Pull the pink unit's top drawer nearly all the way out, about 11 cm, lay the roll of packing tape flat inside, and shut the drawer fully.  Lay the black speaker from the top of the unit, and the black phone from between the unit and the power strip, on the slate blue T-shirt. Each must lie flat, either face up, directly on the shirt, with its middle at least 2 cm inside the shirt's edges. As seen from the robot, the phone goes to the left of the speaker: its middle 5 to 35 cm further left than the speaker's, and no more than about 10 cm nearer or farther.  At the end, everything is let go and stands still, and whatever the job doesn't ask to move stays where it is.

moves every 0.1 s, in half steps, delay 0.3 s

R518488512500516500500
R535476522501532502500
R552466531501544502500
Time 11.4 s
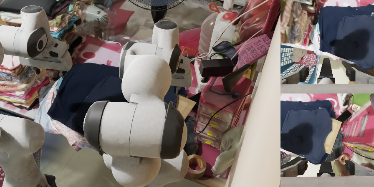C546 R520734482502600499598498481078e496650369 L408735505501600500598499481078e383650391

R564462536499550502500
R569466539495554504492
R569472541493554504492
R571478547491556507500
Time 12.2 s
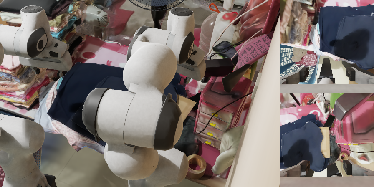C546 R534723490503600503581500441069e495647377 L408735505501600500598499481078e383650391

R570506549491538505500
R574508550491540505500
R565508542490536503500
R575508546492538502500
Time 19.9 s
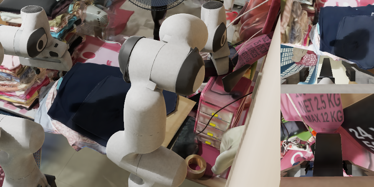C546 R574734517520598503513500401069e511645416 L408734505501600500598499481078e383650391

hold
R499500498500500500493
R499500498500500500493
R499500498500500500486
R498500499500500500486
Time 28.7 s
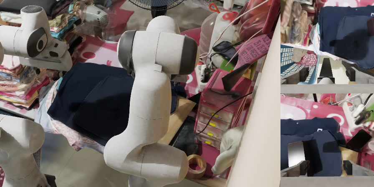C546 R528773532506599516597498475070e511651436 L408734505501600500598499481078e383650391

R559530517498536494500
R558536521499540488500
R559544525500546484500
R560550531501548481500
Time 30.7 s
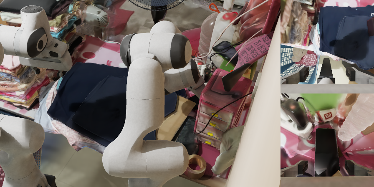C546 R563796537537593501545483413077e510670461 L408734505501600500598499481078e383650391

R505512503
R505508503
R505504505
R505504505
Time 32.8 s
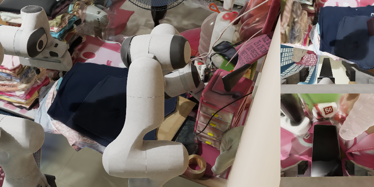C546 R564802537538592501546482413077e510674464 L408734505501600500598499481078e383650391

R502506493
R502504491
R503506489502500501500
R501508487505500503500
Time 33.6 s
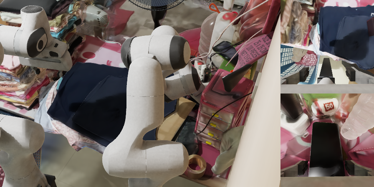C546 R565804537538592503547484413077e510675465 L408734505501600500598499481078e383650391

R492520479511502511500
R489524476512502513500
R489526476508504512500
R489526476505504511500
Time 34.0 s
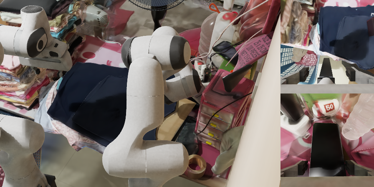C546 R565804537537592509548489413077e510676465 L408734505501600500598499481078e383650391

R489528476501504510500
R489528474500504508500
R489528474498504509500
R489528474498504509500
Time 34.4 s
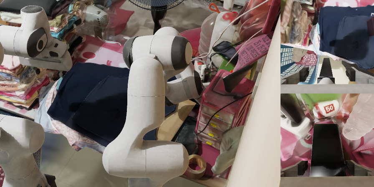C546 R565804537536593512548493413077e511675465 L408734505501600500598499481078e383650391

R489528474498504509500
R489528474498504509500
R489528474498504509500
R489528474498504509500
R492522477493504506500
R492514479488504501500
R495508481481504499500
R495502483476504496500
R496500485481502497500
R495498489487500497500
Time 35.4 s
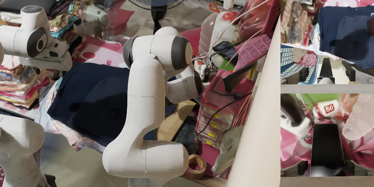C546 R565804537536593510547491412077e511675465 L408734505501600500598499481078e383650391

R494498493491500498500
R494498493494500500500
R495496495494498500500
R495496495
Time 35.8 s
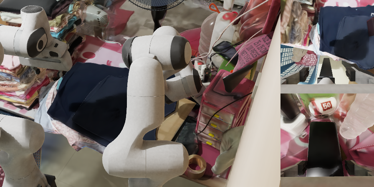C546 R565804535537593504546485412077e510675465 L408734505501600500598499481078e383650391

R495496497
R495496495
R495496497
R493496498
R496496499
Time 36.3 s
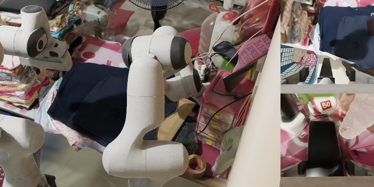C546 R565805535538593502546484413077e510675465 L408734505501600500598499481078e383650391

R496496499
R496496501
R496494501
R496494501
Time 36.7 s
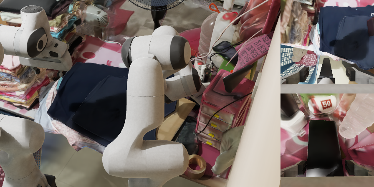C546 R565805535538593501546482413077e510675465 L408734505501600500598499481078e383650391

R498494501
R498496501
R498496499
R498496499
R498496499
R498496499
hold
R499500496
R499502496
R501502496
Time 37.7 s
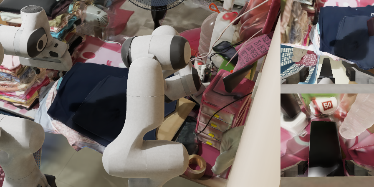C546 R565804535538593502547483413077e510675465 L408734505501600500598499481078e383650391

R501502496
R501502496
R499504496502502501500
R499508496507502504500
R497510497510502506500
R497512497512502507500
R498512499514502506500
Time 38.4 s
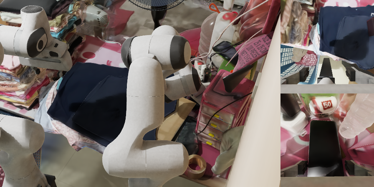C546 R565804535538593501547482413077e510675465 L408734505501600500598499481078e383650391

R496512499514502506500
R496514501514502506500
R498514499515504508500
R500512500510504508500
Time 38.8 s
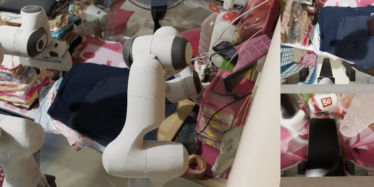C546 R564806534535593507548488413077e512675465 L408734505501600500598499481078e383650391

R502510499507504504500
R504508501505504503500
R504506501504504501500
R504506501504504501500
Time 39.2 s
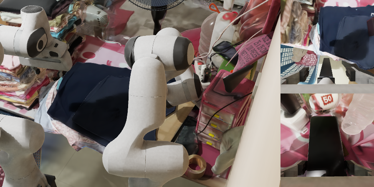C546 R563807534533594510548492413077e513675465 L408734505501600500598499481078e383650391

R504506501504504501500
R504506499
R504508499
R504508499
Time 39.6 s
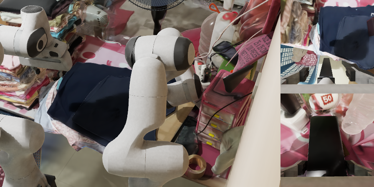C546 R563806534532594511548494413077e513675465 L408734505501600500598499481078e383650391

R504508499
R504508499
R504508499
R504506499
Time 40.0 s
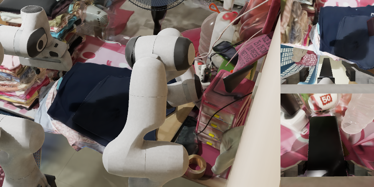C546 R563806534532594512547495412077e513675465 L408734505501600500598499481078e383650391

R504504501
R502502501
R503502503
R503500503
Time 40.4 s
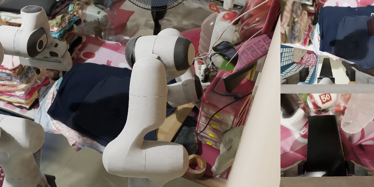C546 R563807534532594511547495412077e513675465 L408734505501600500598499481078e383650391

R503500503500500500491
R503500503500500500491
R503500503500500500483
R503500503500500500491
R503500503500500500491
R501494502504500491491
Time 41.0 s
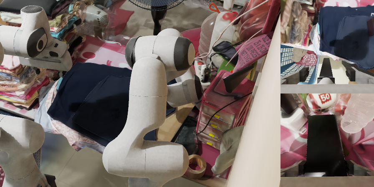C546 R563807534532594511547495412075e513675465 L408734505501600500598499481078e383650391

R501488502509500481490
R499486504512500476490
R494484508510500476490
R493486512506500486490
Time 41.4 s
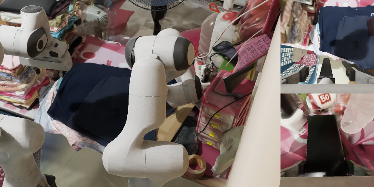C546 R565807534535593513546495411075e510677466 L408734505501600500598499481078e383650391

R495486518504502493490
R500486523504504499490
R505484528502506499490
R508486531502508499490
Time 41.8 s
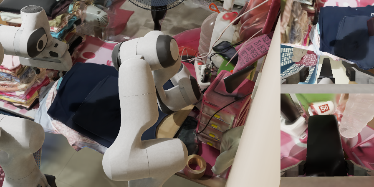C546 R565807535544589515545494411075e502680469 L408734505501600500598499481078e383650391

R507488533502508499490
R502480531501508502490
R499472525501506502490
R492458517
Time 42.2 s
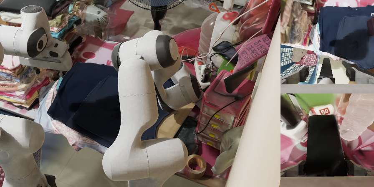C546 R567805537545588515542494410075e501680469 L408734505501600500598499481078e383650391

R488442509
R476414494
R462384481
R443362468
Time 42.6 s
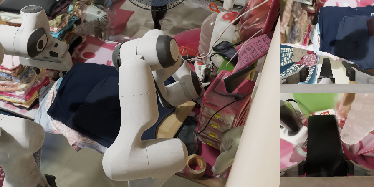C546 R569803540546588515541494409075e502679468 L408734505501600500598499481078e383650391

R427352452
R429386451498498507490
R415402453496482509490
R403416456495468512490
